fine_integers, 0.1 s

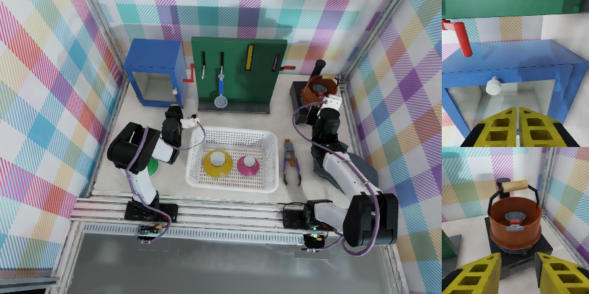R 378 -328 223, 92 -27 -27, -28 -96 2, 33. L 420 249 133, 99 11 -9, -9 3 -100, 1. Camera -182 30 944, 46 2 -89, 5 -100 0
37784,-32800,22278,23465,-3203,17743,3266,41953,24926,13261,-12986,12061,-10631,135

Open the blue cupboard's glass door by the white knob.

39007,-32925,24236,23287,-3231,18240,3316,42232,24927,15947,-12547,11319,-11237,202
